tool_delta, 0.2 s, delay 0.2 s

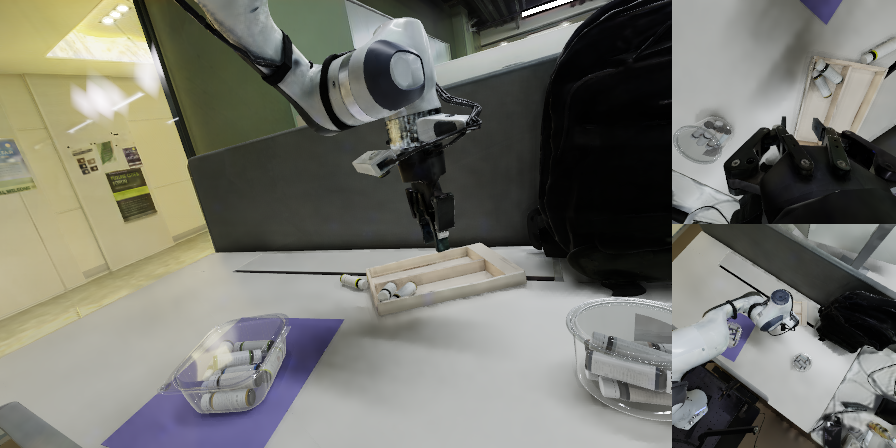R 131 206 543, 2 100 -1, -14 1 99, 45. Camera 341, -6 24 97, 97 22 0

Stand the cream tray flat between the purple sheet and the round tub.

R470518537499502512499
